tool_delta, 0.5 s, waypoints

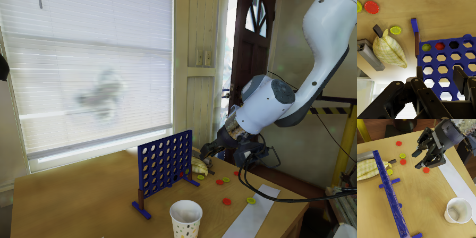R 110 292 618, -40 74 54, -80 0 -60, 46. Camera 479, 0 25 97, 100 -1 0

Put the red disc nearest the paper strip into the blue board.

R626446554505575511501
